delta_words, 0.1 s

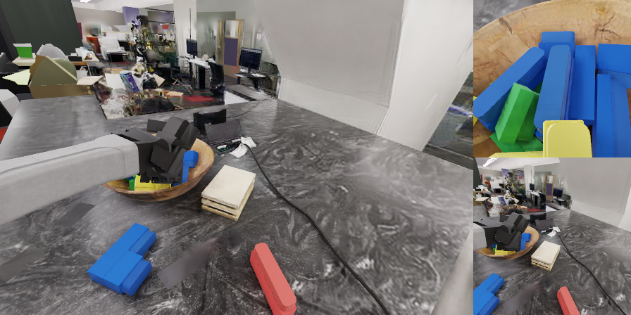R -189 372 464, -37 54 76, 93 21 30, 50. Camera 444, 4 52 85, 100 -8 0

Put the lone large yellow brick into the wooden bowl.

R right 1 up 69 near 37 tipright 3 open 24
